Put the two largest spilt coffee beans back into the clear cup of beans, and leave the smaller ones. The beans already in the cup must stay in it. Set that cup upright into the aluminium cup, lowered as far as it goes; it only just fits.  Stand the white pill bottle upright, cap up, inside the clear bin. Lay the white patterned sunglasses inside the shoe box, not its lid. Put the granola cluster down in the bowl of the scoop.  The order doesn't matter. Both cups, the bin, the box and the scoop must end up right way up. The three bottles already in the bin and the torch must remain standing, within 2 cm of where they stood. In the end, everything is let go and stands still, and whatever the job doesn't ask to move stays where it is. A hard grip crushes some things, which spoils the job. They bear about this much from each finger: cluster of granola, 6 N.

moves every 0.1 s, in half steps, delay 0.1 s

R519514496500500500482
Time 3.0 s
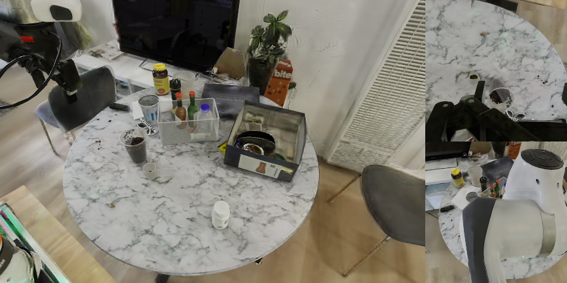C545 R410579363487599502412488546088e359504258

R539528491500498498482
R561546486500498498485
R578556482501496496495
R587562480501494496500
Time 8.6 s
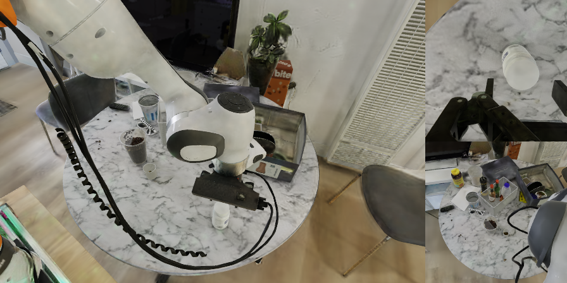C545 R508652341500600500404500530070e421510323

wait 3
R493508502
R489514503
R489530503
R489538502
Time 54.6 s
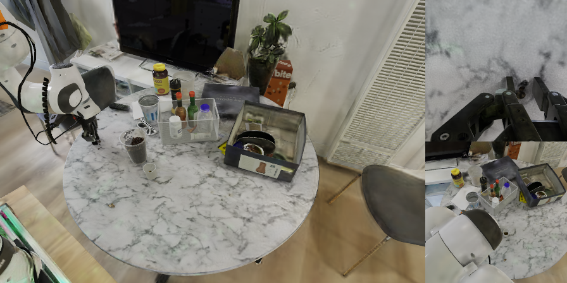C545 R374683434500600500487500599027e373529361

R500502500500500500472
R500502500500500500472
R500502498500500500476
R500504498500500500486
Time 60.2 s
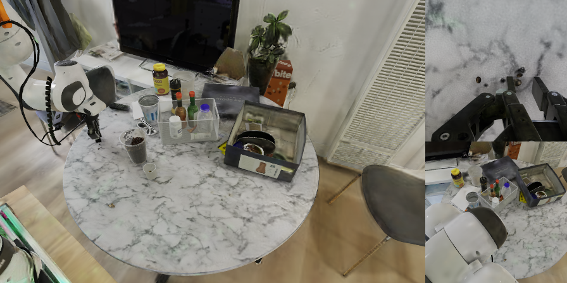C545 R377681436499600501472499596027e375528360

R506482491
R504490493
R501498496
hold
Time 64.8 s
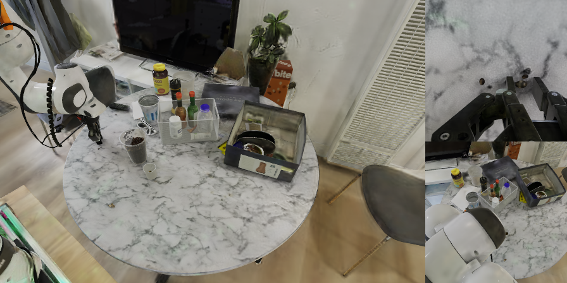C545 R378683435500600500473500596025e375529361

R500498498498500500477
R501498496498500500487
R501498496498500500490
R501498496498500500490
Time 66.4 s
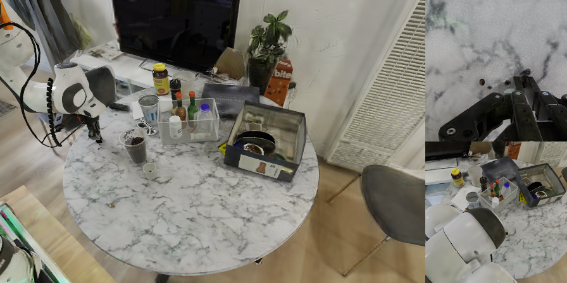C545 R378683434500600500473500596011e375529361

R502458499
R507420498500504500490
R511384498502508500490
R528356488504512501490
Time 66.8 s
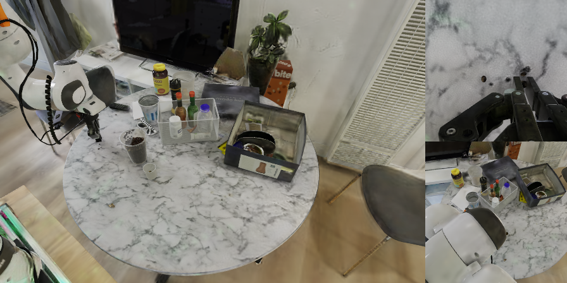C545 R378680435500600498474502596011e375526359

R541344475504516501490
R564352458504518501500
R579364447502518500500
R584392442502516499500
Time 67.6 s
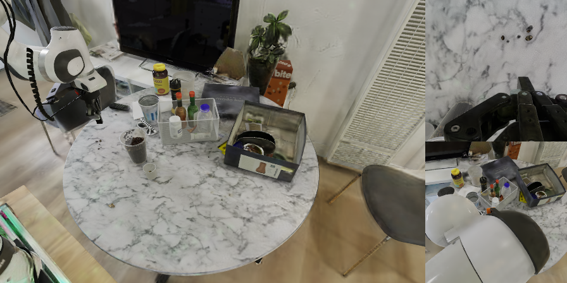C545 R388654429499600497484502599000e379510343

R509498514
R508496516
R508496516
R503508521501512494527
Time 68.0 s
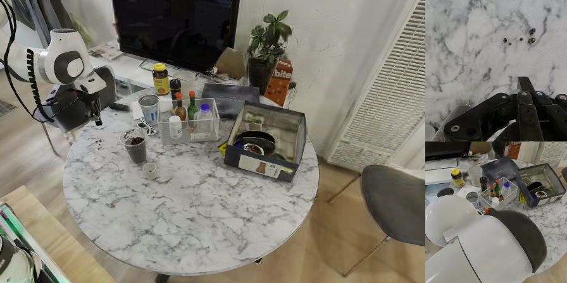C545 R388655429499600497484503599000e378510344

R497522522500524490527
R491538520497534485523
R485548519496538483515
R485550521496540481505
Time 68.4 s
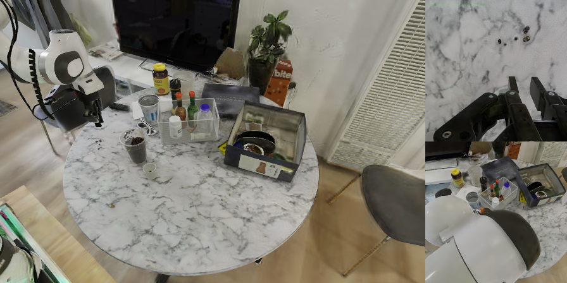C545 R387657431502600496497504600024e377512346

R487548521497542479500
R490546522497542477500
R491544520499542477500
R493542521499540477500
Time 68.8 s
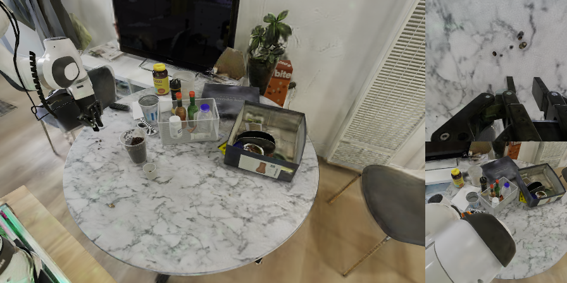C545 R383664432509599493520505598027e370517351

R495538519501536480500
R498532518500530482500
R500526516500524484500
R500522516501520486500
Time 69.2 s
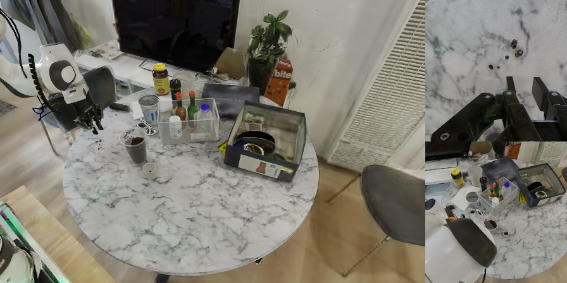C545 R381669434515598490538503592027e364523355

R501518515501516488500
R501518513501514488500
R499518512501514488500
R499516512500512490500
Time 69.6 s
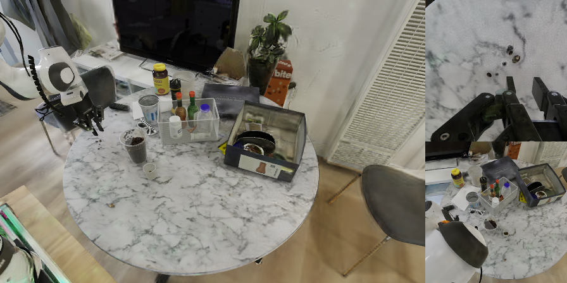C545 R380672435519598489547501588027e361526357

R502512511500508492500
R504506509501504494500
R504502507
R505500505
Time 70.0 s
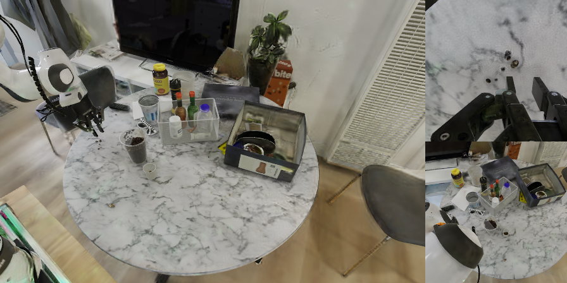C545 R380674436521597488551500586027e359528358

R503500505
R503500503
hold
hold
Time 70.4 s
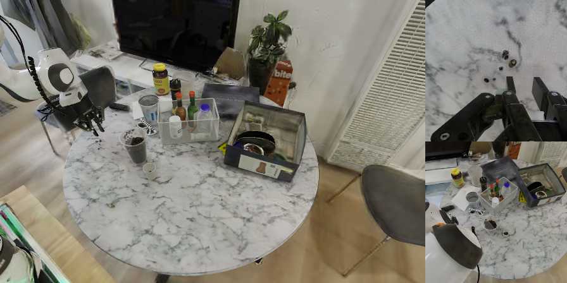C545 R380673436522597488551499586027e358529358

hold
hold
hold
hold
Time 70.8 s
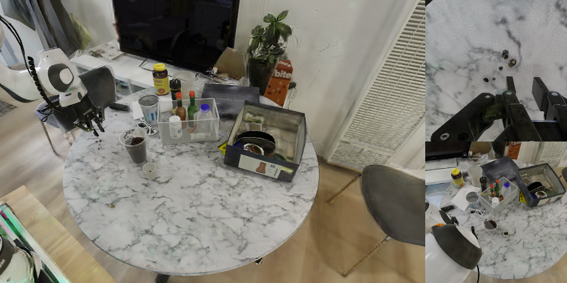C545 R380674436522597488551499586027e358529358

R490504500
R482506498
R483520496
R489532495
R495538497
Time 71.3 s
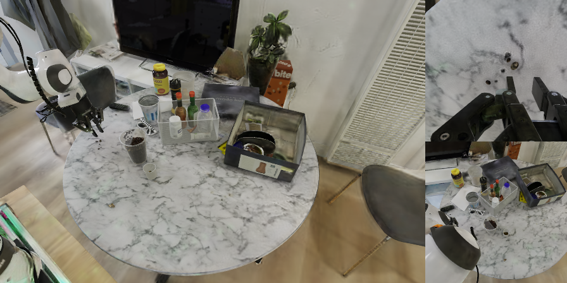C545 R379674435523597488551499586027e357529358

R496538499
R498534501
R495528503
R495526503503500505500
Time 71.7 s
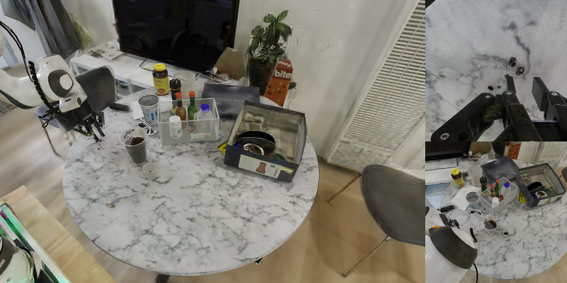C545 R380679434525596487550498586027e356532359

R495524503502502507500
R495524503502502507500
R495520505502502507500
R492514506502502507500
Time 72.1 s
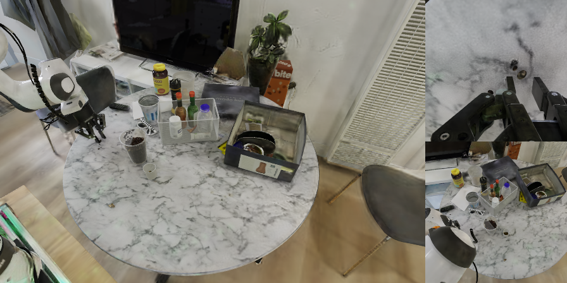C545 R380682434525596487550498587027e356534360

R490510506502502507500
R490508506502502507500
R491506504502502507500
R491506504502502507500
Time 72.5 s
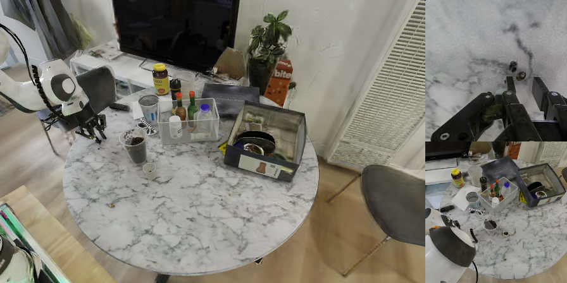C545 R380682434525596487550498587027e356535361

R491506502502502507500
R493504502
R496502501
hold
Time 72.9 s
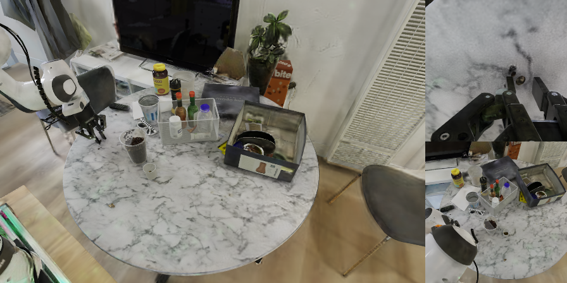C545 R380683435523597488552498586027e357535361

hold
hold
hold
hold
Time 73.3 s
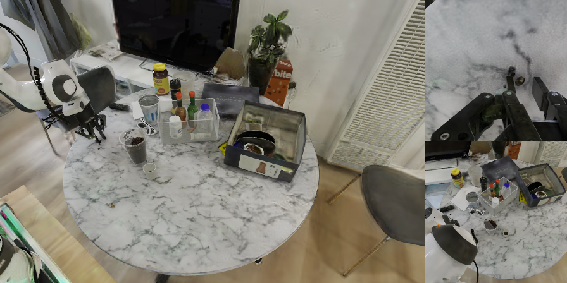C545 R379683435522597488551499586027e357535361

hold
hold
hold
hold
R499500496500500500473
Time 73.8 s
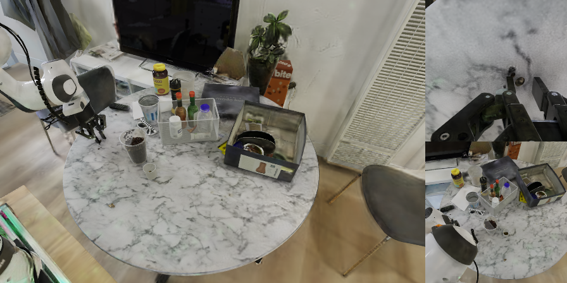C545 R379683435522597488551499586027e357535361

R499500496500500500473
R501502496500500500477
R505502497500500498486
R509500498500500498492
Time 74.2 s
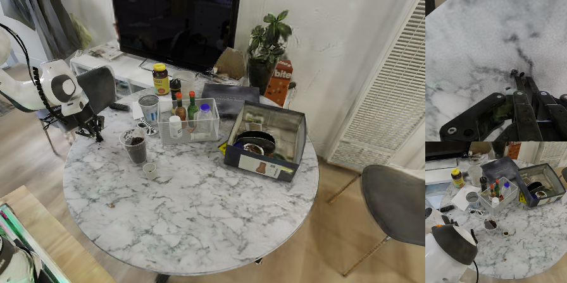C545 R378683435521597488551499586008e357534361

R509500498500500498492
R509500498500500498492
R509500498
R509500498
R509500498
R509500498
R509500498
R509500498
R509500498
R509500498
R509500498
R509500498
R509500498
R509500498
R509500498
R509500498
R509500498
R509500498
R509500498
R504478499
R500458502
R502422500500494502492
R504386499501488504492
R531360481500482508492
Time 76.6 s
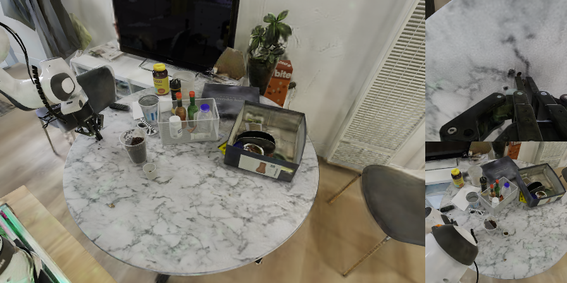C545 R377680436520597490549499587008e358532360

R556346462498478510492
R554378457497484505492
R573388444496482507492
R585396436496476507492
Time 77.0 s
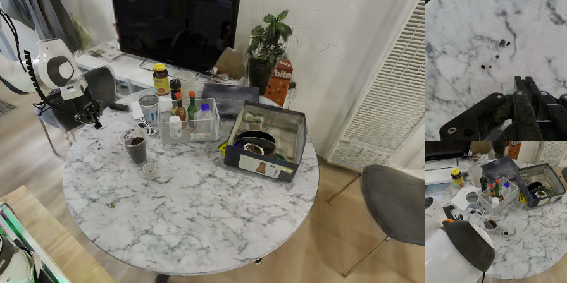C545 R382664436516599494542499591008e364520352

R594408434496474507492
R596414435498476508492
R589420439501478506492
R561440453499484504492
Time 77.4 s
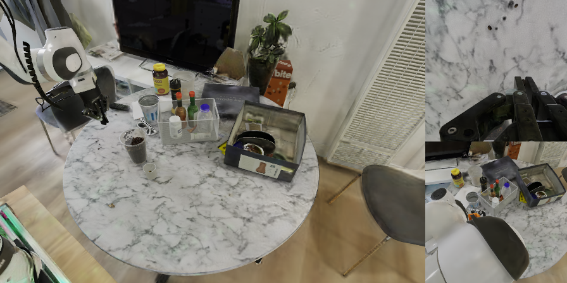C545 R395653430511599495531501595008e372511345

R560448455501484504492
R567454454501482504492
R580454451503480505492
R565460460501484502492
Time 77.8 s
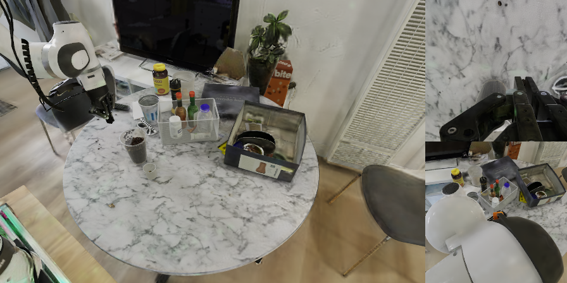C545 R404647424508600496523502597008e378506338

R568462459503484503492
R570464457503484505492
R580468451503482505492
R565472460503488505492
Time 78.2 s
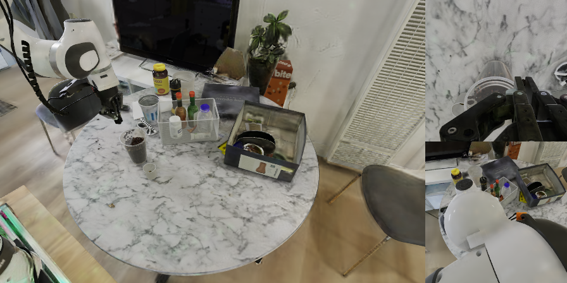C545 R414644420506600498515501599008e383503334

R558480463503490505492
R549488467503490505492
R546494470503490505492
R546496472501490504492
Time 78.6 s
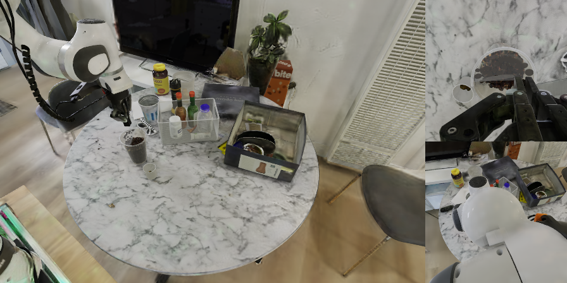C545 R423643415504600500509500600008e386502331

R536494478501494502492
R527498484501494502492
R519502488
R515506489
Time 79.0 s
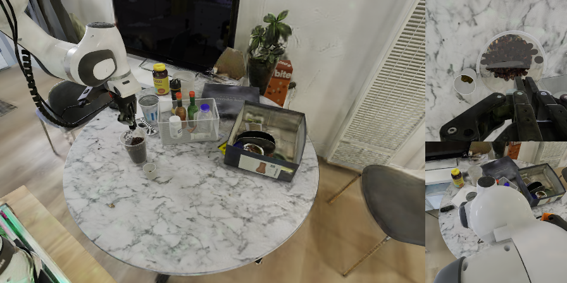C545 R428644412502600501506499600008e388502331

R514510491501496502492
R516514492
R518516494
R515514496
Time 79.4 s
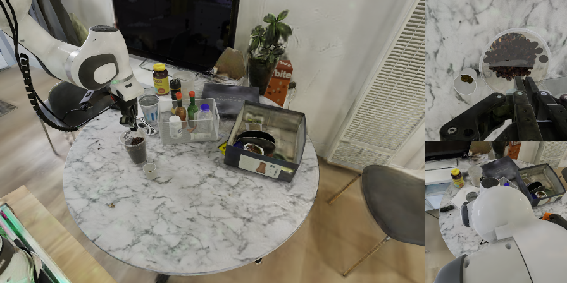C545 R429645411500600502504498600008e388502331

R513508497
R510504500
R508500500
R508498500
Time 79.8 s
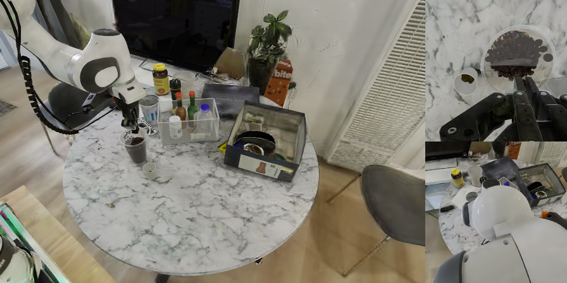C545 R429647410500600502503498600008e389503332

R508498500
R508498500
R506498501
R506498501
R503498503
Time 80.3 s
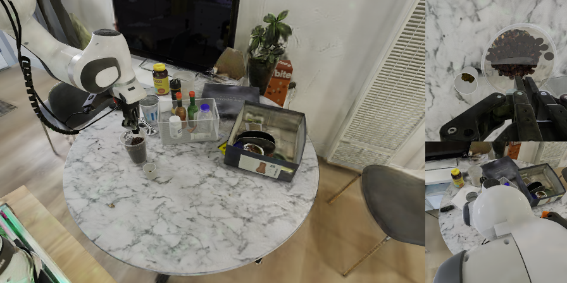C545 R430647410500600502504498600008e389503332

R503498503
hold
hold
hold
hold
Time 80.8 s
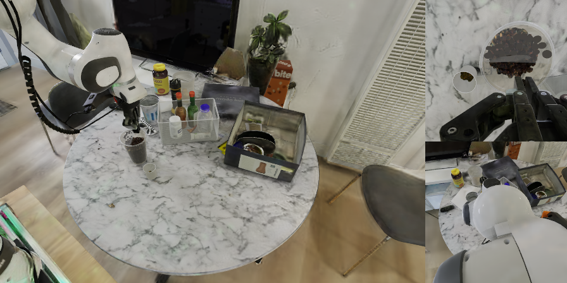C545 R431646411501600502504498600008e389503332

hold
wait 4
R499500496
R498502493498502500492
R499518494
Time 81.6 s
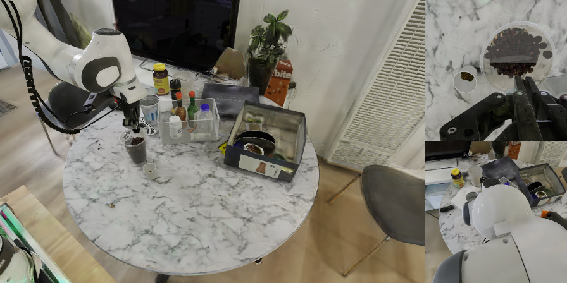C545 R431647411501600501504499600008e389503333

R499530496500504500492
R499538496
R500540502502506499492
R499530506
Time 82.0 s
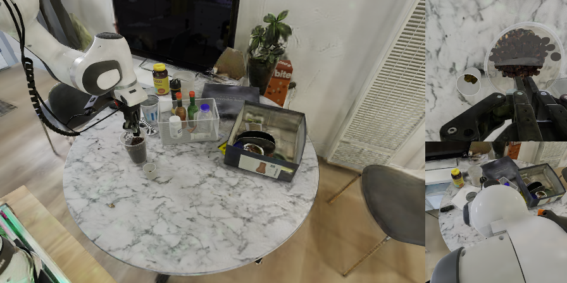C545 R430650409500600500505500600008e389504335

R498524508
R500520510
R500520510
R500522510
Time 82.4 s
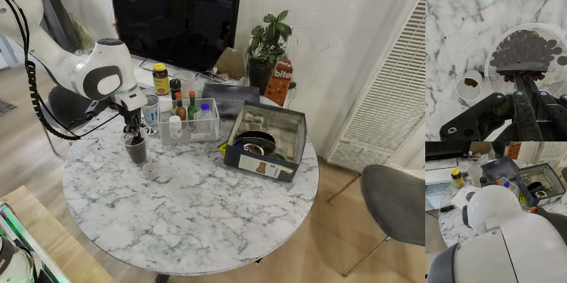C545 R430653409501600499505501600008e388506337

R500524508
R502520509
R502514509
R504508509
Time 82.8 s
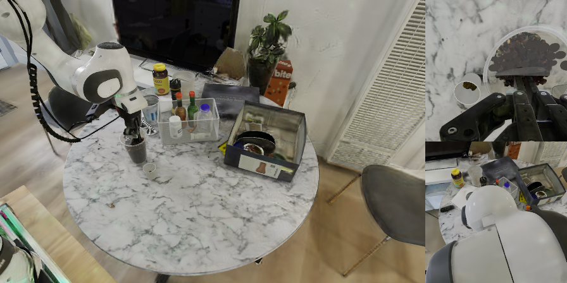C545 R430656409501600499506501600008e388507339

R502504509
R502504509
R502504507
R501504504
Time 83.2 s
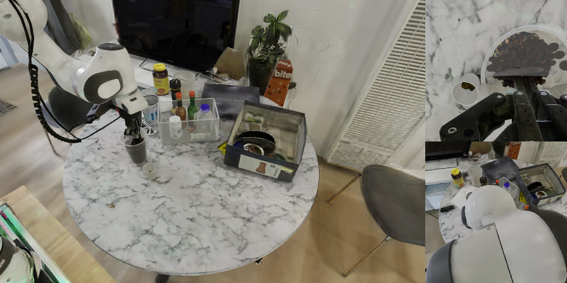C545 R430656410501600500506500600008e388507340

hold
hold
hold
hold
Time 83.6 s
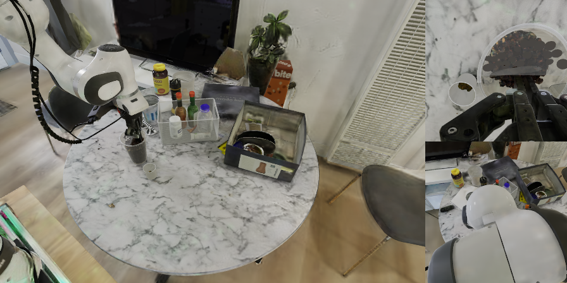C545 R431657410501600501506499600008e389508340

R499498496
R499498496
R499498496
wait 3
R500496500500500500514
R500496500500500500509
R500496500500500500508
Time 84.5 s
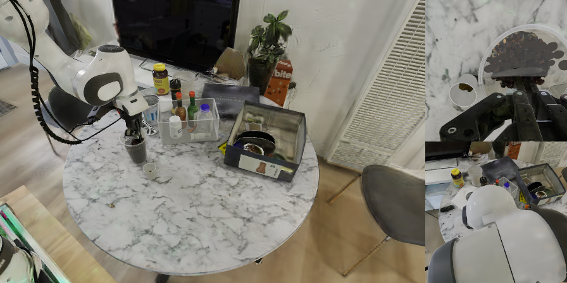C545 R430657410501600501506499600012e389508340

hold
hold
hold
hold
